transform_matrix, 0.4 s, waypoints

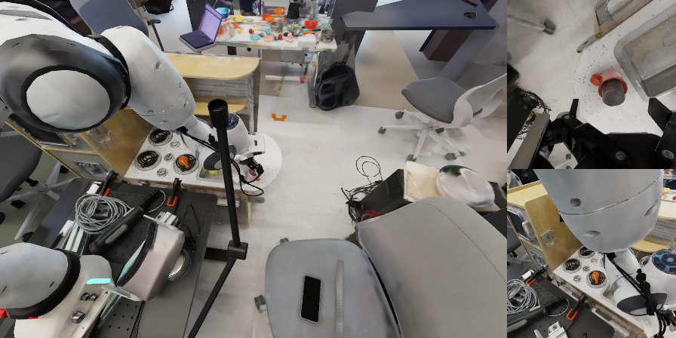R 506 -380 125, 21 -15 -97, 55 84 -1, 88. Camera 23 -467 834, 56 9 -82, 16 -99 1
matrix: -0.810 0.547 0.211 0.506 0.528 0.837 -0.146 -0.380 -0.256 -0.007 -0.967 0.125; gripper: 0.088

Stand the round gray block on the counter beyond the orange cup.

matrix: -0.807 0.544 0.228 0.547 0.523 0.839 -0.149 -0.392 -0.273 -0.001 -0.962 0.063
